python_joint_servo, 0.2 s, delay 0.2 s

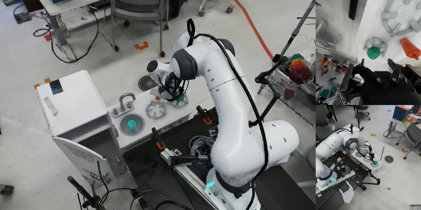R joints -5 67 -2 -88 -54 147 99, 620 -138 113, 1 -46 -89, 84 48 -24, 87. Camera -112 362 1240, 51 -26 -82, -45 -89 0
arm.servo_j([-0.090, 1.175, -0.040, -1.544, -0.938, 2.572, 1.737])
arm.gripper.move(0.087)

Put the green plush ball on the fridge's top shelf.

arm.servo_j([-0.093, 1.180, -0.036, -1.543, -0.964, 2.566, 1.764])
arm.gripper.move(0.088)
